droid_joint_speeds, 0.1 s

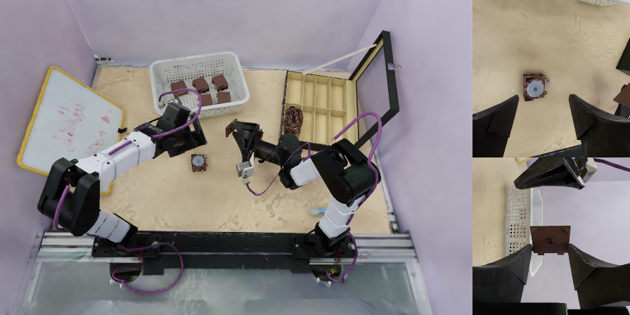R joints 30 101 28 73 -38 -90, 332 -23 168, 37 93 -2, 3 1 100, 56. L joints -31 83 54 -24 -6 -48, 308 113 114, 56 -22 -80, 21 -90 39, 78. Camera -186 12 975, 46 -4 -89, 0 -100 4

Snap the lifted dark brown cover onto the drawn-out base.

[0.00, -0.01, 0.01, -0.01, 0.00, -0.01, 0.84, 0.42, -0.16, -0.11, 0.57, 1.09, -0.51, 0.12]
